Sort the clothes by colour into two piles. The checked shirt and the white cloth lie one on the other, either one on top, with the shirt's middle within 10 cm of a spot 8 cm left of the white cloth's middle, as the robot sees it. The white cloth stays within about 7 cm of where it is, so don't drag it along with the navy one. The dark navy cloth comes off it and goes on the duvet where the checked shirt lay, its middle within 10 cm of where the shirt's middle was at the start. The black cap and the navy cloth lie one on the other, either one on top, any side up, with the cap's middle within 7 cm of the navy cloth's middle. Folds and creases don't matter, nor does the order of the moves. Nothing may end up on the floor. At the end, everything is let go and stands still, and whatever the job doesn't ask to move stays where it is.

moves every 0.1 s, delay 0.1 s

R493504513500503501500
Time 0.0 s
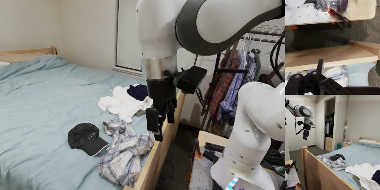C524 R524571337523597493450506414089e622469336

R486507525501506502500
R486507526501506501500
R483510534501507501500
R480511538501508501500
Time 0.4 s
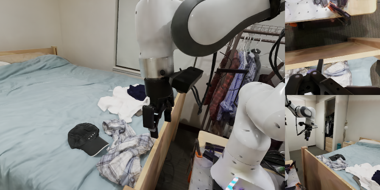C524 R521572341521597492446505416089e620468336

R476511543501509502500
R481508533501506501500
R479507533501506501500
R476506535501507501500
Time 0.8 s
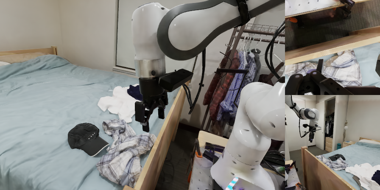C524 R516576351518598491439504421089e615467338

R473507541501508502500
R479505533501507501500
R478507535501507501500
R476507536501507501500
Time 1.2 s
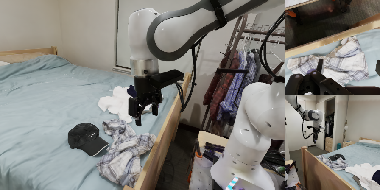C524 R511579361515598491434503425089e608466340

R473508542501509502500
R479506533501507501500
R478507535501508501500
R476508537501508501500
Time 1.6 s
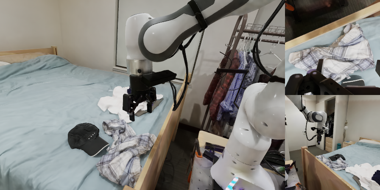C524 R506581370512599490429502430089e601465344

R475508540502509501500
R479507534501508500500
R480506531501507500500
R482505527501506500500
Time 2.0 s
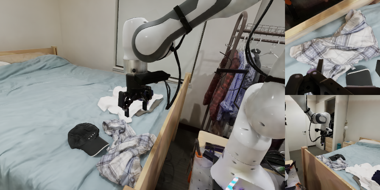C524 R501584379510599489424501435089e595465348

R483504525502506501500
R485503523502505500500
R487502520501504500500
R489501518501504500500
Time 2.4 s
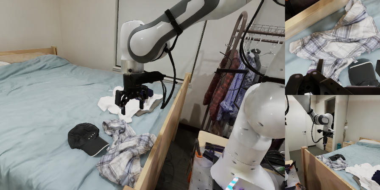C524 R497586385508599489421500438089e590465351

R490501517501504500500
R490501516502504500500
R491501516502503500500
R491501515502503500500
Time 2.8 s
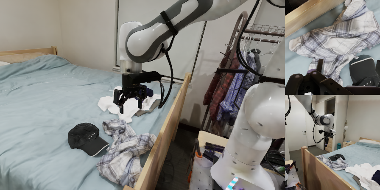C524 R495587388507599489420500440089e588466353

R493500513
R494499511
R495498509
R496498508
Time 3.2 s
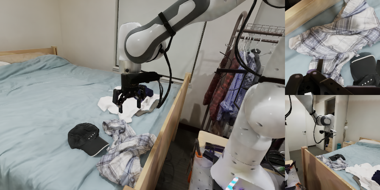C524 R494587389507599489419500441089e587466354

R496498507
R497498507
R497498506
R498499504
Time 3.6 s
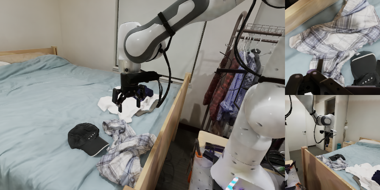C524 R493587391507599490419500442089e586466354

R499500502
hold
hold
hold
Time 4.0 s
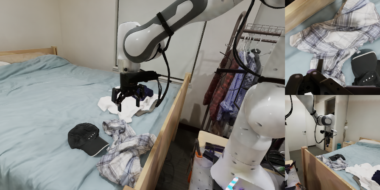C524 R493587392507599491418500442089e585466354

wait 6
R502514498
R503529497
R503531497
R502540497
R501545496
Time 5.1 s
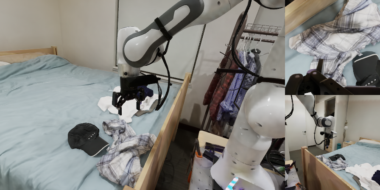C524 R494592391508599490418501443088e583467356

R501550495
R501553494
R501554494
R501553494
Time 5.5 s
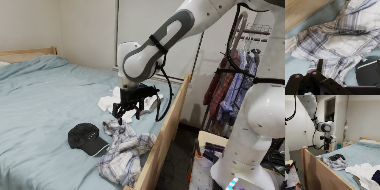C524 R494605391509599490418501442088e577469360

R501552494
R501548494
R501536495
R500530495
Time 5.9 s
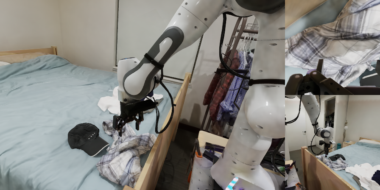C524 R495620389509599490418501442088e569473365

R500525496
R500522496
R501519497
R501517497
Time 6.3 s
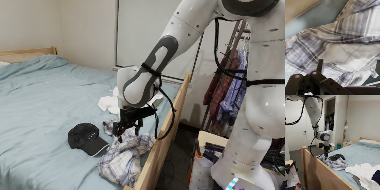C524 R495627389509599489418501442088e564475368

R501515498
R501514498
R501512498
R501512498
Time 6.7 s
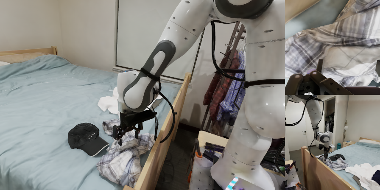C524 R495631388509599489418501442088e561477369

R501511499
R501509499501501502460
R501506500501501502460
R501504500501501502460
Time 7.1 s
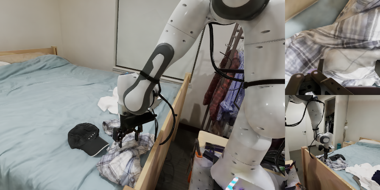C524 R495633388508599489418500442081e560478370

R503504499501501501460
R504505498501501500460
R506505498501501500460
R507506498500501500460
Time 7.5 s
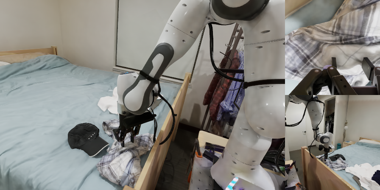C524 R494632388507599490418500442044e560478370

R508506499500501499461
R511507501500501499471
R514507503500502498480
R515508505500502498489
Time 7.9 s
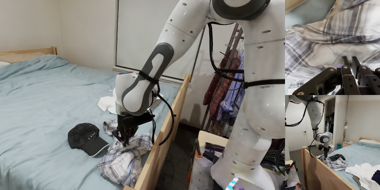C524 R492632386506599490419499441011e559478369

R515508505500502498489
R515508505500502498489
R515507505
R514507504
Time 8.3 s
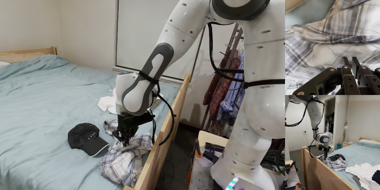C524 R492632387506599490419499441011e559478369

R514507504
R513506504
R513506504
R513506504
R513506504
R513506504
R513506504
R513506504
R513506504
R513506504
R513506504
R513506504
R513506504
R513506504
R513506504
R513496504
R513485503
R513470504
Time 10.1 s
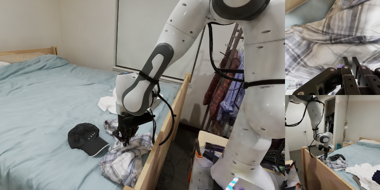C524 R492632387506599490419499442011e560478369

R513456504
R511442506
R509432506
R507420508
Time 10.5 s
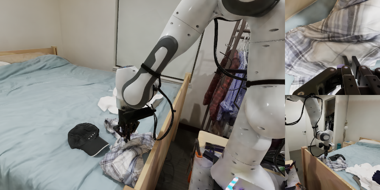C524 R493624388508599491419501442011e565475366

R504412507
R503430503
R501428503
R501426504
